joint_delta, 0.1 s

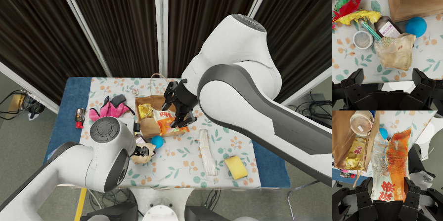R joints -91 41 119 -128 -7 109 56, 398 -35 380, -22 43 -88, -90 -43 2, 54. L joints 0 -27 -28 -165 -18 139 -54, 312 113 177, 1 0 -100, -2 -100 0, 85. Camera 189 -44 900, 40 4 -92, 5 -100 -2

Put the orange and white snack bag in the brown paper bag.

R539486453522525528499501 L496549468521501529464501
